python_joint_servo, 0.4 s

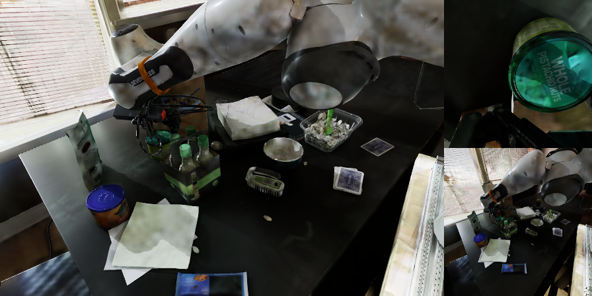R joints 24 75 -35 -51 27 122 66, 800 54 63, 9 -19 -98, 90 43 -1, 83. Camera 191 501 540, 50 -62 -60, -80 -60 -5
arm.servo_j([0.426, 1.313, -0.618, -0.884, 0.465, 2.133, 1.146])
arm.gripper.move(0.083)

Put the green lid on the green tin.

arm.servo_j([0.425, 1.313, -0.618, -0.884, 0.468, 2.133, 1.146])
arm.gripper.move(0.088)
